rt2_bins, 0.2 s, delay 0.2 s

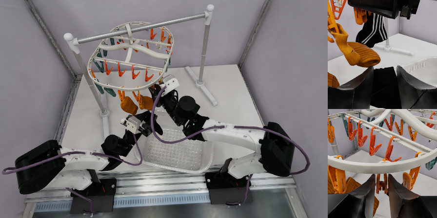R 305 7 341, 82 53 20, 54 -84 4, 16. L 235 28 242, 75 -60 28, -61 -79 -6, 38. Camera -174 -26 881, 56 -1 -83, -5 -100 -3

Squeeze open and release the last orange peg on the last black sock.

0 127 127 128 124 135 141 255 135 127 129 128 129 127 255
